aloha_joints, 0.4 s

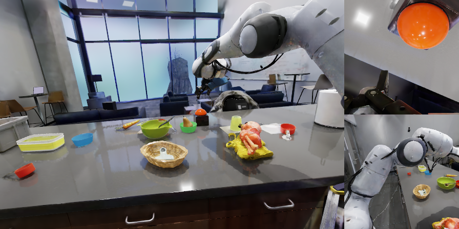R joints -18 37 -15 -76 15 145 -28, 747 -426 220, 46 -26 -85, 22 96 -18, 84. Camera 107 413 387, 74 -62 -26, -66 -75 -7
[-0.321, 0.654, -0.266, -1.325, 0.267, 2.532, -0.491, 1.00]

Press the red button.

done
